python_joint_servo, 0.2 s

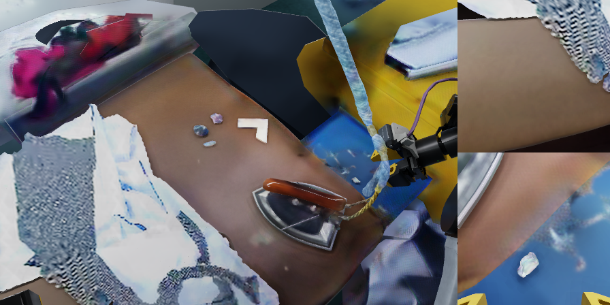R joints -41 150 132 -91 -47 -114, 410 -431 54, 32 69 -64, 90 -43 -1, 41. L joints 14 77 98 -84 7 12, 272 277 306, 47 -1 -88, 0 -100 1, 93. Camera 76 50 805, 53 -21 -82, -36 -93 0
right.servo_j([-0.723, 2.618, 2.303, -1.585, -0.822, -1.994])
right.gripper.move(0.041)
left.servo_j([0.241, 1.344, 1.716, -1.469, 0.121, 0.209])
left.gripper.move(0.093)

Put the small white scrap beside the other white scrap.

right.servo_j([-0.714, 2.606, 2.273, -1.554, -0.824, -1.982])
right.gripper.move(0.031)
